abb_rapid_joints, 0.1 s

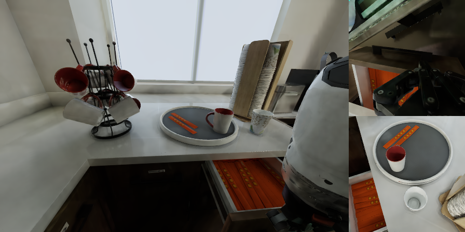R joints 29 -11 18 -161 -8 135 80, 218 194 18, -10 -30 -95, 45 84 -31, 0. Camera 268 490 336, 74 -52 -42, -56 -83 3
MoveAbsJ [29.2,-10.6,17.7,-161.5,-7.6,135.1,79.9], vmax, fine, tool0;
g_MoveTo 0.0;

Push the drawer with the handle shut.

MoveAbsJ [27.1,5.4,17.4,-159.4,-21.1,145.4,92.2], vmax, fine, tool0;
